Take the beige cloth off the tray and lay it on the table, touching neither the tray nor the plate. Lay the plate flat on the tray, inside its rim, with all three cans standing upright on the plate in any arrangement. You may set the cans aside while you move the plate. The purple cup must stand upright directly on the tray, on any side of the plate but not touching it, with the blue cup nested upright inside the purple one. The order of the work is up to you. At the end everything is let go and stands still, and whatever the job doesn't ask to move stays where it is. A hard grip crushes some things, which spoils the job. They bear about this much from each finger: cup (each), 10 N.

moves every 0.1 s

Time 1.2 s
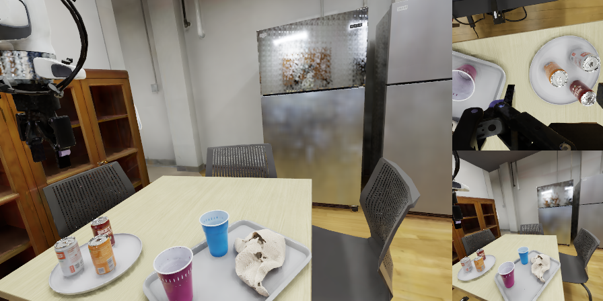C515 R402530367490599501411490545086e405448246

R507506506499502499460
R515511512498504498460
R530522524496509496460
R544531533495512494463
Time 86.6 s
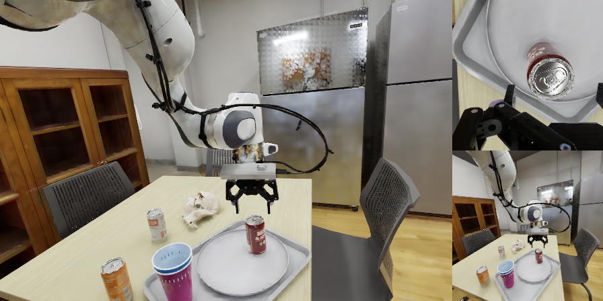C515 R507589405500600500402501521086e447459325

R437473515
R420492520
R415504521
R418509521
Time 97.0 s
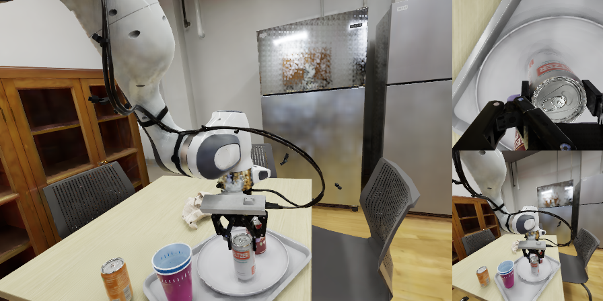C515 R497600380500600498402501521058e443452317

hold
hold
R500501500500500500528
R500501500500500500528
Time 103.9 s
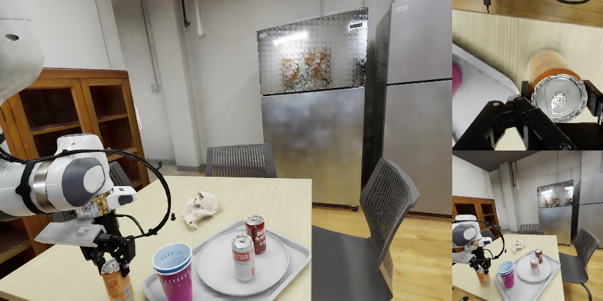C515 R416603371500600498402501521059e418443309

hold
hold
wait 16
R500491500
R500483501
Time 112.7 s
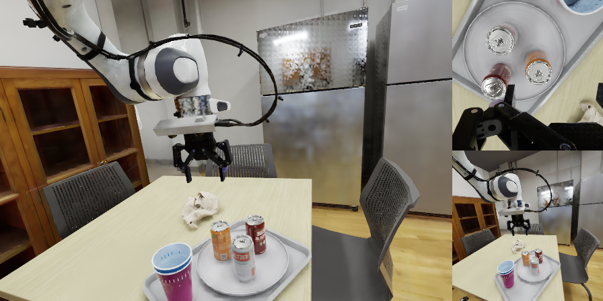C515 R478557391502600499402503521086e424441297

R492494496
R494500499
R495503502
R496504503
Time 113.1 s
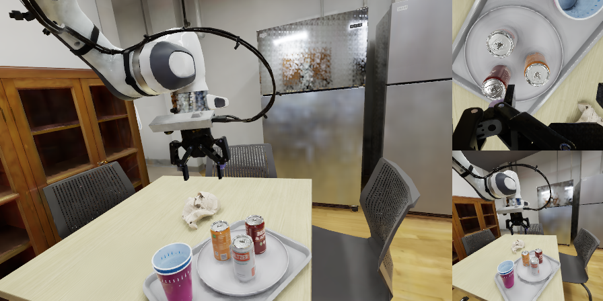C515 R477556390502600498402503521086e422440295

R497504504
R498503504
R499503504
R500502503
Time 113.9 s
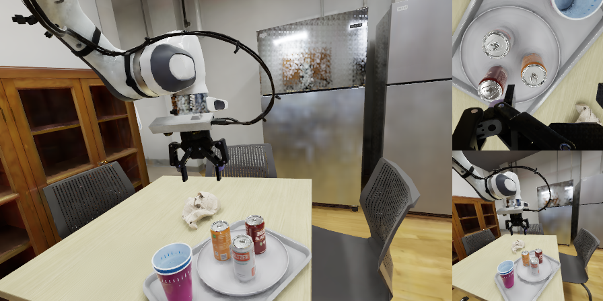C515 R476557391501600498402501521086e423440296

R502499502
hold
hold
hold
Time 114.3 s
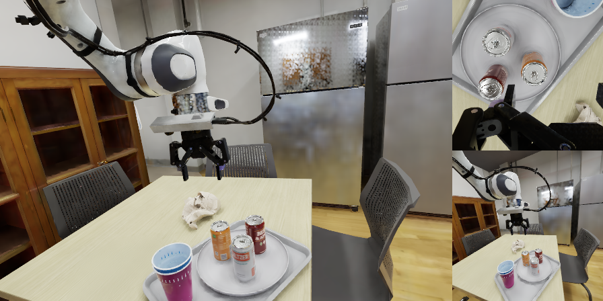C515 R476557391501600498402501521086e423440296

hold
hold
hold
hold
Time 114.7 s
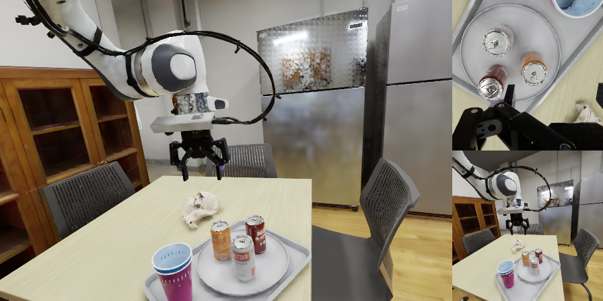C515 R476557391501600498402501521086e423440296

hold
hold
hold
hold
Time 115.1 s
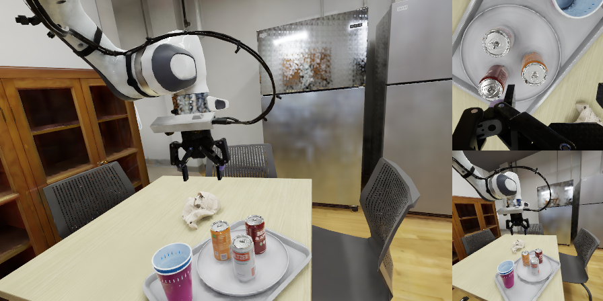C515 R476557391501600498402501521086e423440296

hold
hold
hold
hold
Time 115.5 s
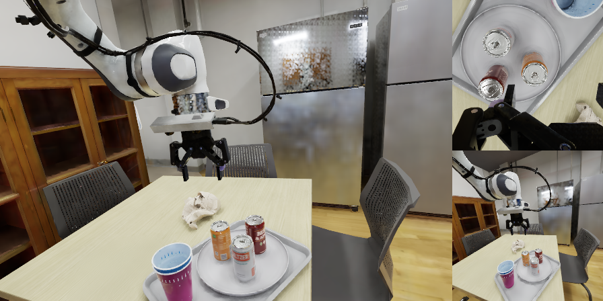C515 R476557391501600498402501521086e423440296

done
